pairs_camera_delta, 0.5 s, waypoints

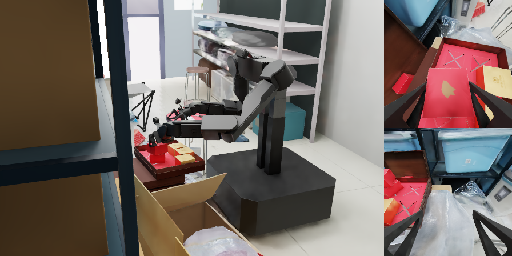R -128 -47 2224, -86 48 -17, -35 -31 89, 99. L -185 82 1901, -45 50 74, 77 -20 61, 80. Camera 829, 0 -94 -34

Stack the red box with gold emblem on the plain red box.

R: position x=+0 y=+0 z=+0 | L: position x=+1 y=+0 z=+1 rotation rx=+0.0 ry=+0.5 rz=+0.2 grip=+20
